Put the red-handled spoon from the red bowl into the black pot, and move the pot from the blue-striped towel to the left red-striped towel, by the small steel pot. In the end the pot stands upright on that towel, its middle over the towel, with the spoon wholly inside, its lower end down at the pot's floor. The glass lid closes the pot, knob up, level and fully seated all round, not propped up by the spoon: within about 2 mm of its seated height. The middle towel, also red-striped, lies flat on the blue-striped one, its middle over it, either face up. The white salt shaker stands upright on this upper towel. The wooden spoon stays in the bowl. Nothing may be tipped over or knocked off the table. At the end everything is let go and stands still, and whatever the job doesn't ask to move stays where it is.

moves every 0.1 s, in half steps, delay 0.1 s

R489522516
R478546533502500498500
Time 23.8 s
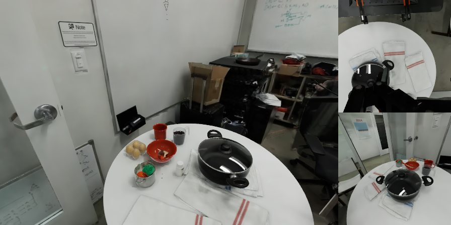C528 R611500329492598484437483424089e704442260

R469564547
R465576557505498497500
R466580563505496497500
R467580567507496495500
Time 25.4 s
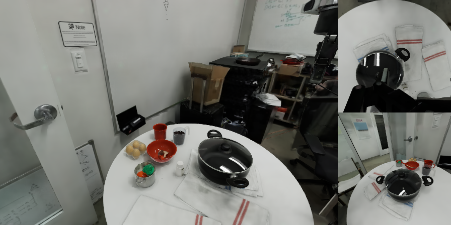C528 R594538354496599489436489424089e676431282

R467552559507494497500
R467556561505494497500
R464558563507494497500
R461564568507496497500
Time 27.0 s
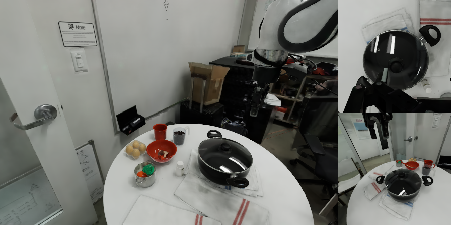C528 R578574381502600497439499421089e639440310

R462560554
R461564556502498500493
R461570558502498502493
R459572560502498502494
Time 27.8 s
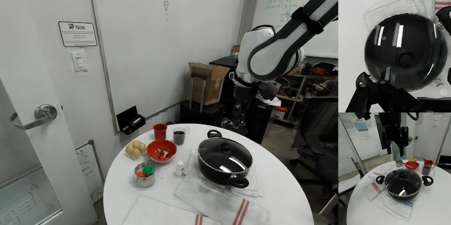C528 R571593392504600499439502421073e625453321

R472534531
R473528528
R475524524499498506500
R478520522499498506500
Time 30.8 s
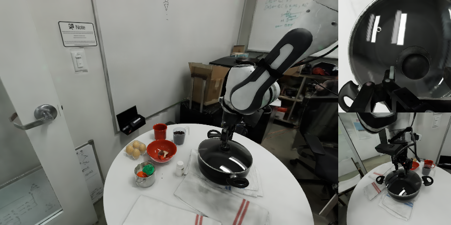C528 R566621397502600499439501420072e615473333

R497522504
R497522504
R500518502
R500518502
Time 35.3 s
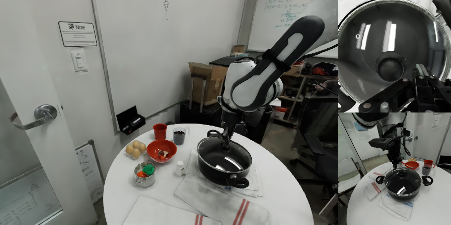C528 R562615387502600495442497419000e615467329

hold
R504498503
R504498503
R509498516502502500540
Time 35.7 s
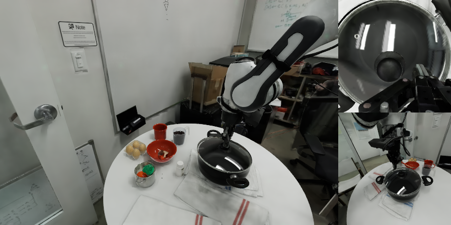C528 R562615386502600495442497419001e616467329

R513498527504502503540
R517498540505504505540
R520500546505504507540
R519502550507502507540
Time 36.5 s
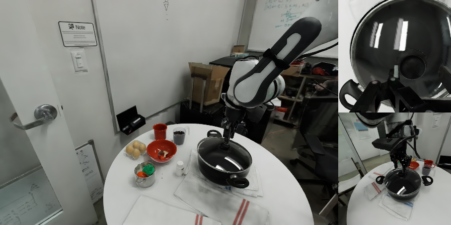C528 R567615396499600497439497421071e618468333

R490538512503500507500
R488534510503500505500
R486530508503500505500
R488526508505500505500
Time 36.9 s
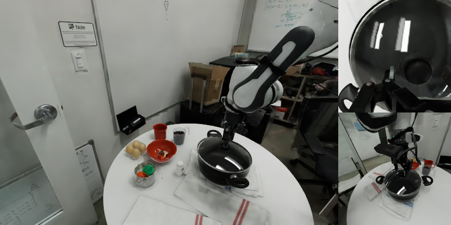C528 R567620396499600497439497421072e617472335

R488524508505500505500
R490524508503500505500
R490522508503500505500
R490516508503500505500
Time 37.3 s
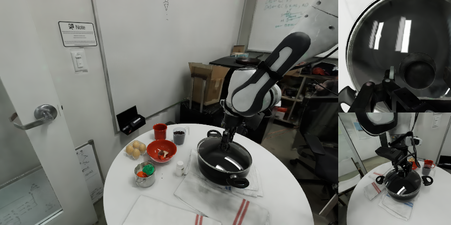C528 R567623396499600497439497421072e616474336

R490512508503500505500
R493506507503500507500
R493504507503500507500
R493502507503500505500
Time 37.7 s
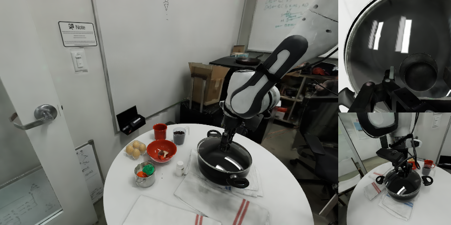C528 R567625396499600497439497420072e616475336

R495502507503500505500
R495502505503500505460
R498502502502500502460
R500502500502500502460
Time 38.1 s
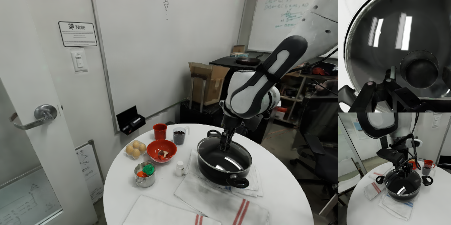C528 R566625397497600498439497420059e616475337

R500500498500500500460
R502500498500500500460
R504500501500500500460
R504500501500500500460
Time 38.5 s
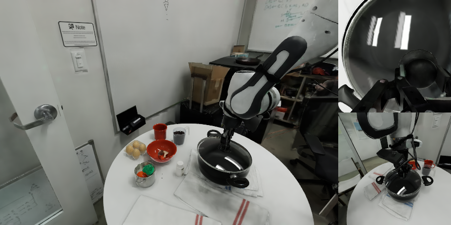C528 R565625397496600498439496420047e616476337

R504500501500500500460
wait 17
R502462498
R501424496
R501410496
R497400495
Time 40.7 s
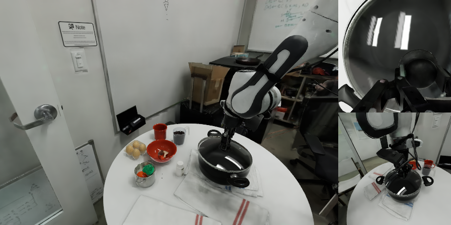C528 R567623398496600499439497421047e617474336

R493402493
R492410486
R491422470
R490430455
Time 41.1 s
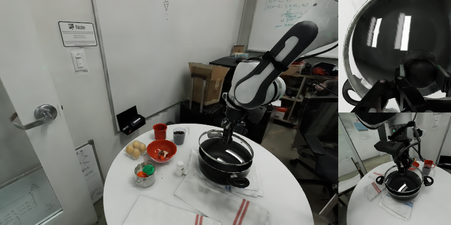C528 R567614398495600500439496421047e619468334

R487446428499498496490
R482456407499500494490
R479464393
R478466419
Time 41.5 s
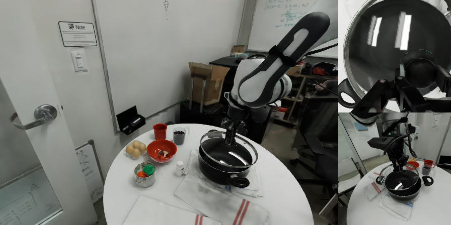C528 R566613388497600497440496420047e619464330

R480466421
R481466423
R483468416504504499490
R484466432
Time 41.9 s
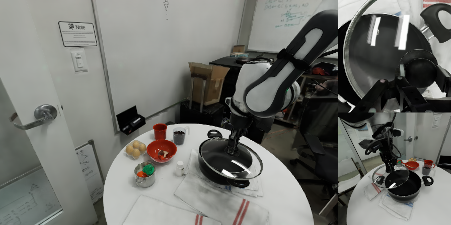C528 R565614376498600497440497420047e618461325

R479466425
R478466421504504499490
R477468413
R478466429
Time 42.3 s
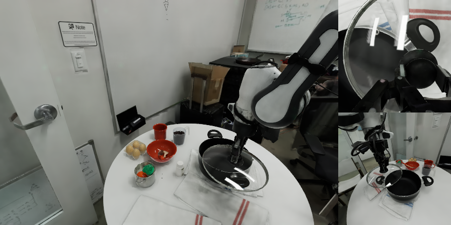C528 R565615364499600498440498420047e616459320

R477468427502504498490
R477468423
R477470415
R478468433
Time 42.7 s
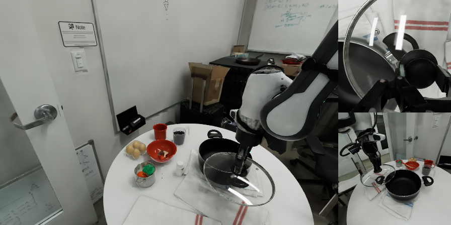C528 R564616353501600497440498420047e614458315

R477470427504504501490
R474470420
R474470410504504501490
R474470428
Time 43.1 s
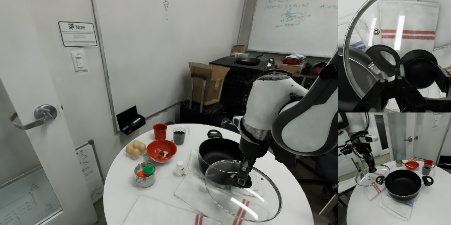C528 R563616342501600498440499420047e613457310

R475470424
R475470422504504501490
R475472414
R474472430
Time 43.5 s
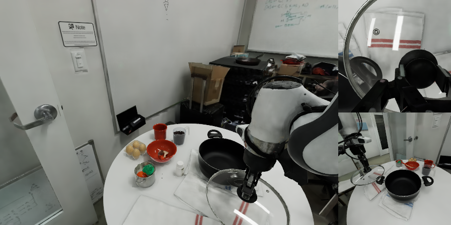C528 R562617329503600498441500419047e611456303

R474484428
R474498428502506500490
R475510424502506500490
R475538438
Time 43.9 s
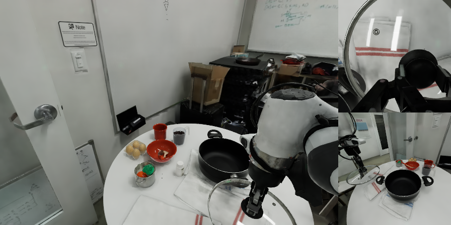C528 R562619319504600499441501419047e608458299

R472564454
R472584473
R470568486502506502490
R464574496502506502490
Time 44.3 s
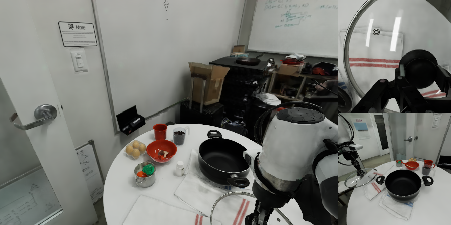C528 R563629314504600500441502419047e603463298

R458572496499506504490
R456564496499506504490
R458562494499506504490
R458554494499506504490
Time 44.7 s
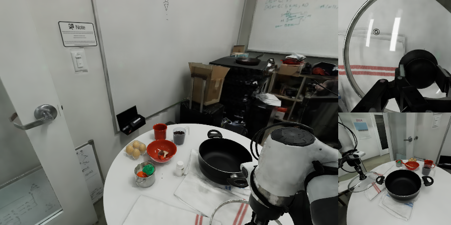C528 R563640315505600500441503419047e597473299

R458546494499506504490
R459534493499506504490
R460526495499506504490
R461520493499506504490
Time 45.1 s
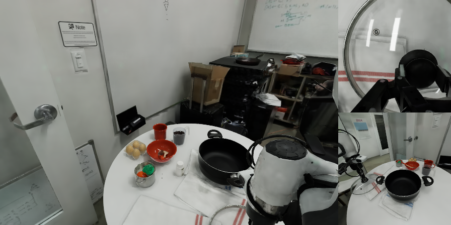C528 R563646315505600500441503419047e594478300

R463516493497506504490
R463514493497506504490
R463514493499506504490
R465514494499504504490
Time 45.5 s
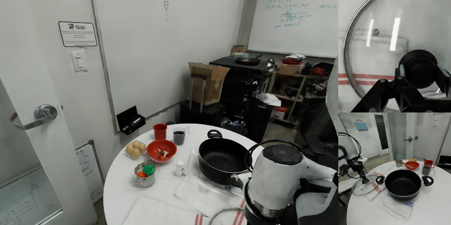C528 R563649315505600500441503420047e593481301

R465510494499504504490
R467508492
R467506492
R467506492
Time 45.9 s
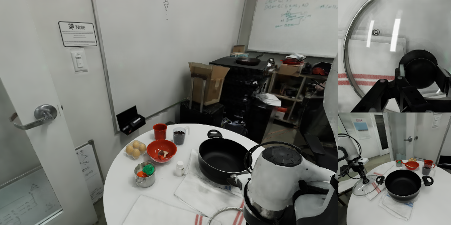C528 R562649315504600500441503420047e593482301

R469506492
R469506492
R473506493
R483504493
R491504494
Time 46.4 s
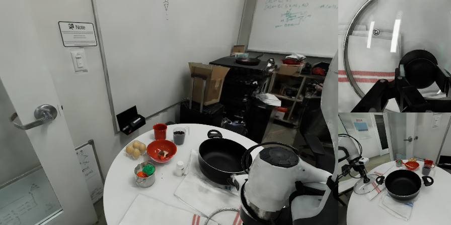C528 R559649315502600500439502420047e593483301

R497504495
R499502494
R501502494
R503502494
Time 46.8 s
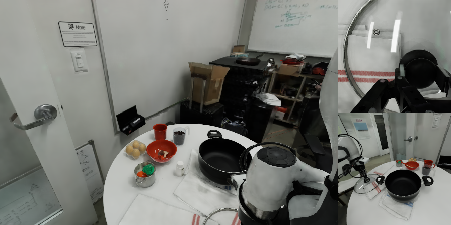C528 R558650314503600500439501421047e592483301

R503502494
R503502496
R503502496
R503502496
R503502496
R505502497
R505502497500500500524
R505502497500500500524
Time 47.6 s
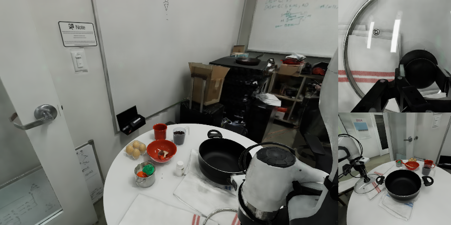C528 R558650314503600500439501421047e592484301

R504502499500500500524
R503500505500500500516
R500494512502500500507
R497492516
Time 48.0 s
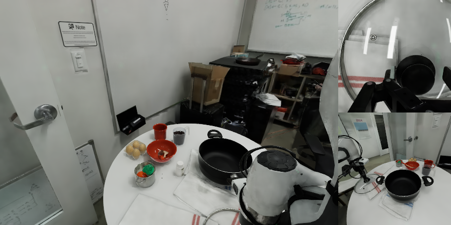C528 R558651312503600499440501420070e592484301

R498490514
R500492512
R501492506
R502492502
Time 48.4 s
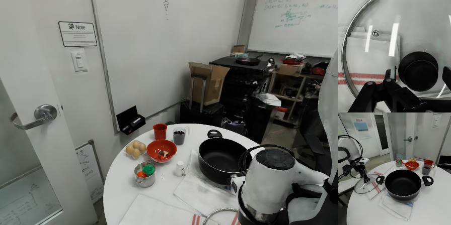C528 R558651314503600500439502421070e592484301

R502492500
R500492498
R502452498
R502414498
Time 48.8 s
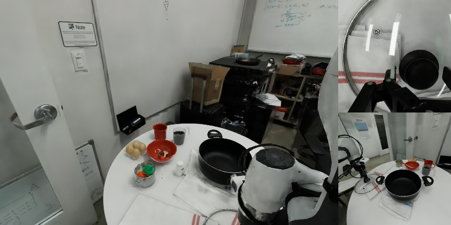C528 R557650314503600500439501421070e593482301

R499384506
R498366512500496498500
R489390528506480501500
R484420542510466502500
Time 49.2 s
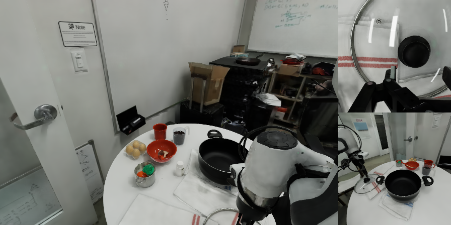C528 R554635317501600501440501420070e597473299

R478456555514454502500
R474482564516448501500
R467496571518446501500
R452500575518444503500
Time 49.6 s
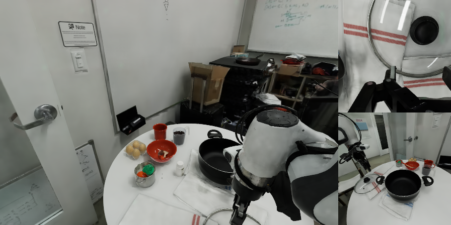C528 R550627327498600509462507408070e600467299

R441502577519444508494
R437508580519442508494
R435512580519442509494
R434516582519442509500
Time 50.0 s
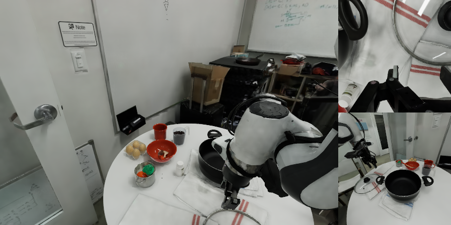C528 R543625337493599515484514402064e600468300

R434516584519442509500
R434516584519442509500
R432516583519442509500
R430516581519442509500
